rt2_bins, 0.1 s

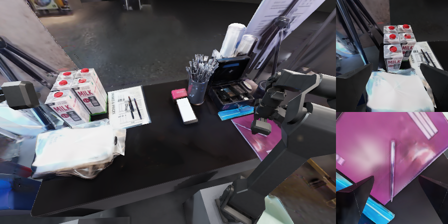R 257 -537 53, -10 -8 -99, -75 66 2, 82. L 352 279 296, 79 0 -62, -1 -100 -1, 86. Camera 24 -80 535, 63 -13 -77, -20 -98 0

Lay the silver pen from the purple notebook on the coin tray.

0 128 128 129 128 127 129 9 128 128 128 128 128 128 0
